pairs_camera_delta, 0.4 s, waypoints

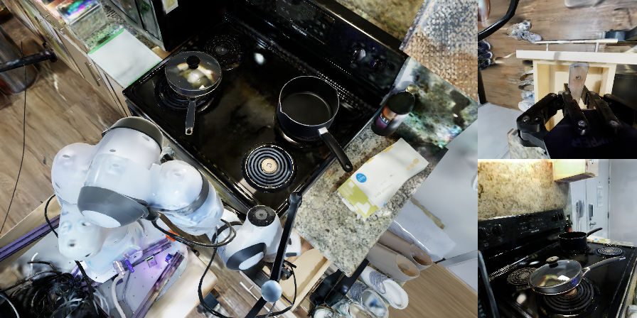R 121 365 1141, 19 66 73, -69 -44 58, 25. Camera 1190, 0 -42 -91

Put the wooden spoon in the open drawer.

position x=+49 y=+19 z=+48 rotation rx=+7.0 ry=+2.0 rz=-4.5 grip=-25
